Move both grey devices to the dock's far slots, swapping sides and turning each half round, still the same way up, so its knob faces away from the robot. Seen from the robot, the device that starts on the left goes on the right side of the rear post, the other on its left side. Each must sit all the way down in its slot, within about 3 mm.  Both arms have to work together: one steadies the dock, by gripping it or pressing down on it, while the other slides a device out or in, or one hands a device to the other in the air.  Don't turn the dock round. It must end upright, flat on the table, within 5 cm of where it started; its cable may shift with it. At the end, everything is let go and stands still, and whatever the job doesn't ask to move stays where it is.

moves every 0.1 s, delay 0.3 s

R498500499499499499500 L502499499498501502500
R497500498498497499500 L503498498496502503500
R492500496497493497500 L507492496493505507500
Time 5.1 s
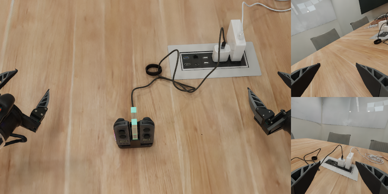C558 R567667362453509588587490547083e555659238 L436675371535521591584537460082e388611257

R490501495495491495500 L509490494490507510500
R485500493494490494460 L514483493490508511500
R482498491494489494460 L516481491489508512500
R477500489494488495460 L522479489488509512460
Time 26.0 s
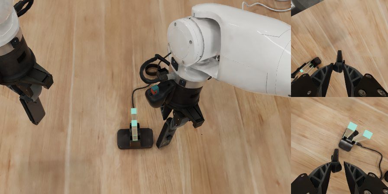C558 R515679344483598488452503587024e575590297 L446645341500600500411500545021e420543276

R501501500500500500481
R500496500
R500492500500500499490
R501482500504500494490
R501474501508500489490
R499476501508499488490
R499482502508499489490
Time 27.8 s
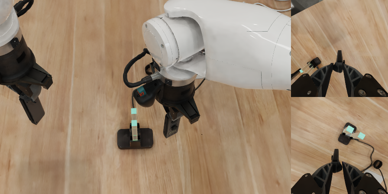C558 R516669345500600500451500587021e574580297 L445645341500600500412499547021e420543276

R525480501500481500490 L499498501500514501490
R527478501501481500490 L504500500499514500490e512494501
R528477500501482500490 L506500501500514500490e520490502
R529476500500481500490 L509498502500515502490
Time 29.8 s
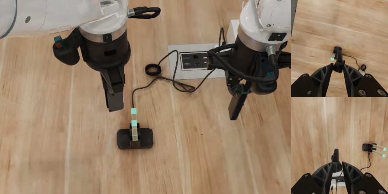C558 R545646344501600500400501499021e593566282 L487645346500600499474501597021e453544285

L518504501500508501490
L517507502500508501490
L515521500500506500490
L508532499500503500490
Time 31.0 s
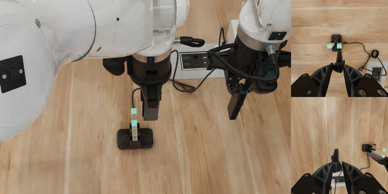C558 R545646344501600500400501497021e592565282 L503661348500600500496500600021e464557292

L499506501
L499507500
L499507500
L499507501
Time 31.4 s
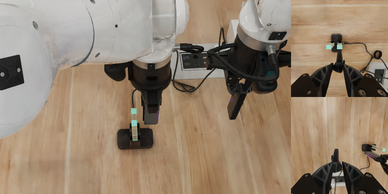C558 R545646344501600500400501497021e592565282 L504665348500600499496501600021e463560294

L499506501
L499503501
Le497503502
Le497503502
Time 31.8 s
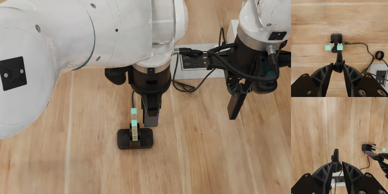C558 R545646344501600500400501497021e592565282 L503668348500600499496501600021e463562294

hold
hold
hold
hold
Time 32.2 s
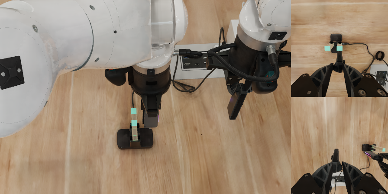C558 R545646344501600500400501497021e592565282 L503668348500600499496501600021e463563295

hold
hold
L499502500
L498504500
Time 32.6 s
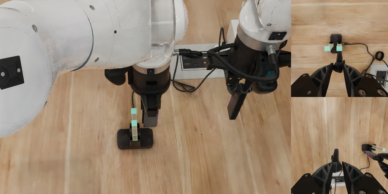C558 R545646344501600500400501497021e592565282 L503668348500600500497500600021e462563295

L496506500
L495506500
L495506499
L496506499
L497506500
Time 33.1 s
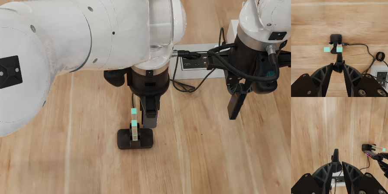C558 R545646344501600500400501497021e592565282 L503670348500600499496501600021e462563295

L498507500
L499507501
L499507501
L500507500
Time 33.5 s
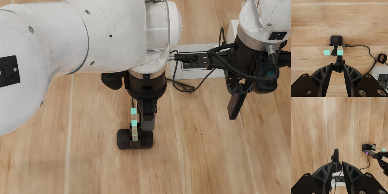C558 R545646344501600500400501497021e592565282 L501672348500600499496501600021e461564296

L500507500
L500505500
L500504500
L500503500
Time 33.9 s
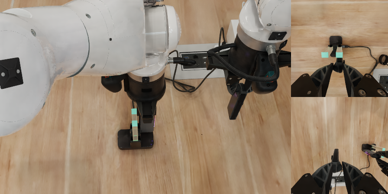C558 R545646344501600500400501497021e592565282 L501674348500600499496501600021e461566296

L500503500
L500503500e497505502
L500503500e496505502
L500504500
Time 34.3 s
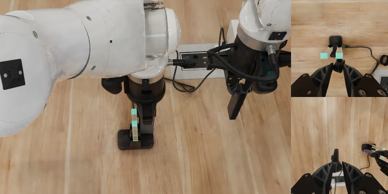C558 R545646344501600500400501497021e592565282 L501675348500600499496501600021e461567297

L500500500
hold
hold
hold
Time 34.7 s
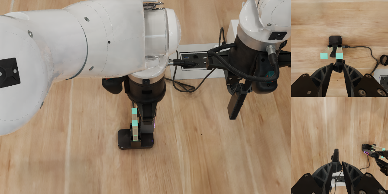C558 R545646344501600500400501497021e592565282 L501675348500600499496501600021e460567297

L500501500500500500522
L500501500500500500522
L500500500500500500518
hold
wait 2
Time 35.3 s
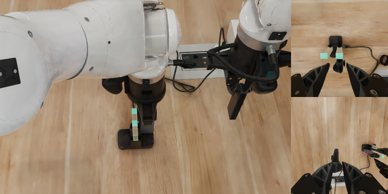C558 R545646344501600500400501497021e592565282 L501676348500600499496501600039e460567297

hold
R500500500500498500490 L500496500
R500500500500495500490 L500491500
R500500500500490501490 L500483500
R499499500500485501490 L500477500
R499500499502484499490 L496477500500500495500
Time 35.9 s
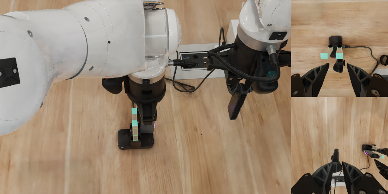C558 R545646344501600500400501495021e592565282 L501675348500600499497501600041e460567297

R500500499500489500490 L496487500500500495500
R500499498498487501490e433414494 L491489499500499493500
R505490504500481498490e424418494 L487493494500500488500
R507487504500475497490e441441494 L478494494501499485500
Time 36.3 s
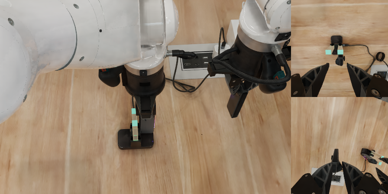C558 R544646343500600502403501477021e592564282 L501668348503600499497501600041e457562295

R509487502500471497490e459462494 L473497492500498484460
R506488499499470497490e477479496 L472498491499498484460
R495492498499471497490e484491501 L472501492500498485472
R483496500499475498490 L474503493500499484492
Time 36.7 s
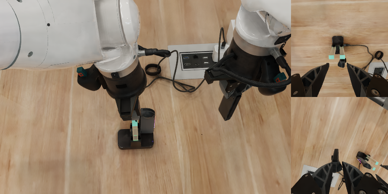C558 R542647344498600502408499460021e579548281 L495666345520598500498500600034e443558294

R471499502500479499490 L481508495499499485500
R465501503500481500490 L485514497499498486500
R475502500499488500490e470493505 L492511497499499491500
R475501501499490500490e465491504 L495513498499499494500
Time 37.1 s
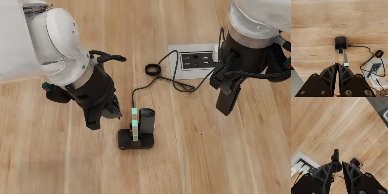C558 R539644344500600501429501429021e572543281 L487666342541591501498500600000e426559290

R471499503501488498490 L500515500500500493500
R464499504501486499490 L499519500500499493500
R463501502500486499490 L499520500500499496500
R463502503500486499490e465502505 L499521500
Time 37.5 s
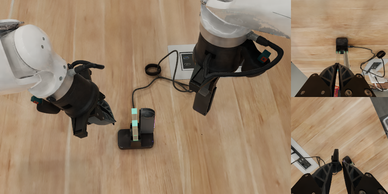C558 R527644345499600500444500417021e561542284 L484671341553585501498500600000e419565289

R462502502499486500490e463503504 L500521500
R479502501500492499490 L501513499
R478502502500491499490 L502514499
R470501502500487499490 L503518501
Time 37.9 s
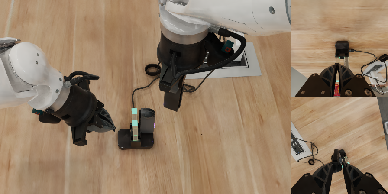C558 R512644346499600501461500408021e550543286 L484679342557582501497500600000e418572291

R464502502500486500490 L504521499
R465502501500484500490 L505523499
R464502502500482500490 L506525499
R469506501500484500490 L506523499
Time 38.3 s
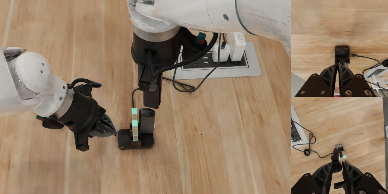C558 R501644347500600501476501403021e541545287 L484685342557582501497500600000e419576293

R476510500499488499490 L506518499
R487523499499493499490 L504510500
R493534499500497500490 L503505499
R498530498e505518511 L502502500
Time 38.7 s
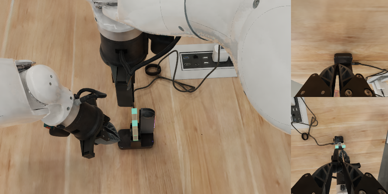C558 R489645347499600501498501400021e533550289 L486694341557582501497500600000e422582295

R499525497e506517510
R499523498
R501522499
R500518498
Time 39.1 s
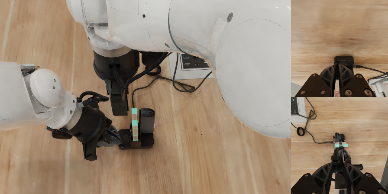C558 R486655347500600501503501400021e531556292 L487696341557582501497501600000e423584295

R500514499
R500510499
R500508500
R500508500e506509505
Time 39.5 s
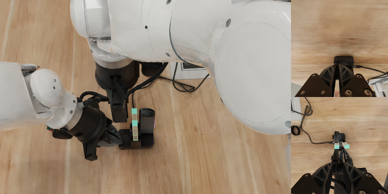C558 R486662347499600501503501400021e532560294 L487696341557582501497501600000e423584296

R501509500e506509505
R500509499
R500508500
R500505500
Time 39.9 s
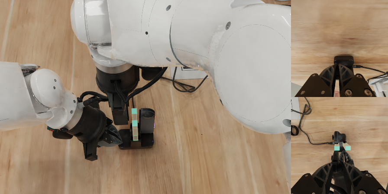C558 R486665347500600501503501400021e532563295 L487696341557582501497500600000e423584296

R500503500
hold
hold
hold
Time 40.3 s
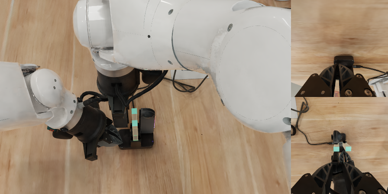C558 R486667347499600501503501400021e533564296 L487696341557582501497500600000e423584296

L500502500
L500505501
L500505500
L500504499
L500502500
L500503500
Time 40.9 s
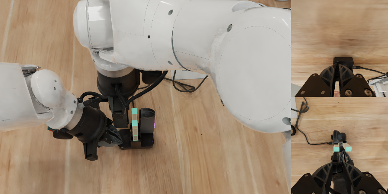C558 R486668347499600501503501400021e533565296 L487697342557582501497500600000e424585296

L500503499
L499504498
L500500500
hold
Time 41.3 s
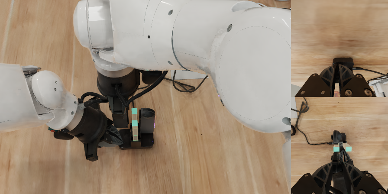C558 R486668347499600501503501400021e533565296 L487698342557582502497500600000e424585296

hold
hold
L499501500
L500502500
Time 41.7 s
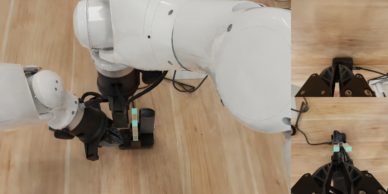C558 R486668347499600501503501400021e533565296 L487698342557582501497500600000e424586296

L500502499
L500502499
L499502499
L499502499
L500502499
L500502499
L499502499
L499502499
R501502500 L499502498
R501505500 L499502498
R503506499 L499502499
R504506499 L499502499
R504506499 L499502499
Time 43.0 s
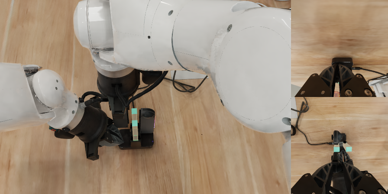C558 R486668347499600501503501400021e533565296 L488698342557582501497500600000e424586296

R503507499 L499502498
R502507498 L499502498
R501507499 L499502499
R500507499 L499502499
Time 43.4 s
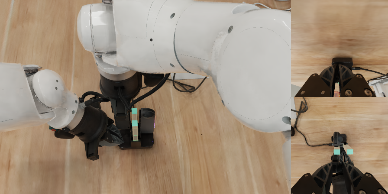C558 R487670347499600501503501400021e533566297 L488698342557582501497500600000e424586296

R500507500e504508503 L499502499
R500506500e505508503 L499502498
R501506500 L499502498
R501504500 L499502498
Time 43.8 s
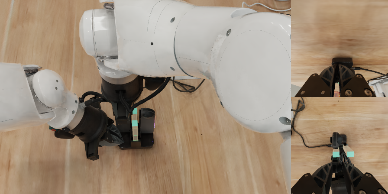C558 R487673347500600501503501400021e533568297 L488698342557582501497500600000e424586296

R500503500 L499502498
R500502500 L499502498
R500503500 L499502498
R500503500 L499502498
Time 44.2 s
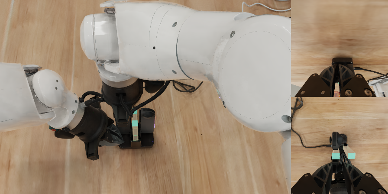C558 R487675347500600501503501400021e534570298 L488698342557582502497500600000e424586296

R500504500 L499502498
R500500500 L499502498
L499502498
L499502498
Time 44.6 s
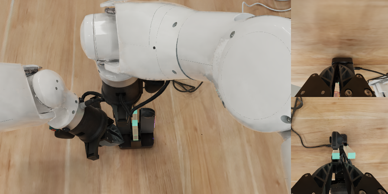C558 R487675347499600501503501400021e534570298 L488698342557582502497500600000e424586296

L499502498
R500500500500500500523 L499502498
R500500500500500500523 L499502498
R500500500500500500519 L499502498
L499502498
L499502498
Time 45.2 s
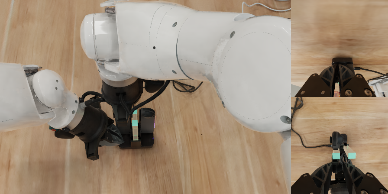C558 R487675347499600501503501400031e534570298 L488698342557582502497500600000e424586296

L499502498
L499502498
R500496500 L497498498
R500492500 L496495498
R500481500 L486485500
R500472500 L477475502
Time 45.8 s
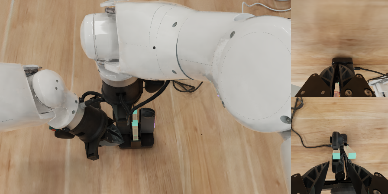C558 R487675347499600501503501400042e534570298 L488698342557582502497500600000e424585296

R503464500 L467469504502499499540
R507462499 L463467503501499499540
R513462498 L463468503501499499532
R518465497 L465469504501499499512
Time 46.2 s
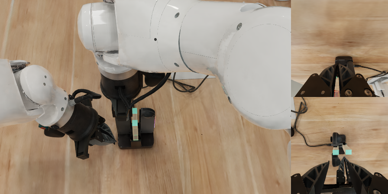C558 R488668347500600500503500400042e535565297 L481692341557582501498501600005e420581294

R516474497 L474478503
R511482498 L483485504
R505491498 L493492501
R502496500 L497496501
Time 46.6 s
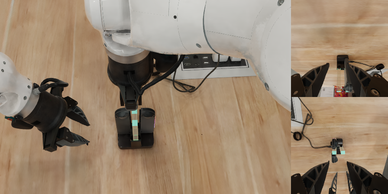C558 R493655345500600500503501400042e540555294 L468681341558582501497501600040e411573288

L500498501
L500498501
L500498501
L500498501
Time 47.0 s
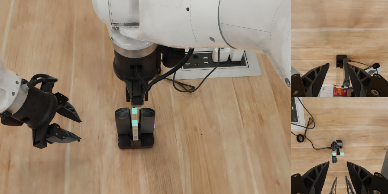C558 R495652345500600501503501400042e542552292 L465679341558582501497501600040e409572286

hold
hold
hold
hold
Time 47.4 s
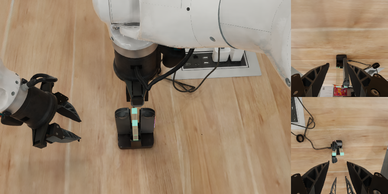C558 R495652345499600501503501400042e542552292 L465678341558582502497500600040e409572286

hold
hold
hold
hold
